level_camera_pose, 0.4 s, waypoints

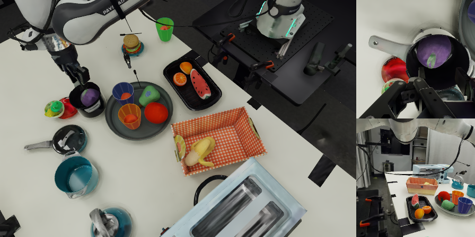R -333 668 480, 1 99 -11, 82 -8 -56, 47. Camera 811, 0 89 46, 100 0 0
R417667370501599489582492444047

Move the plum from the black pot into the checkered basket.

R418682369497600493581498441047
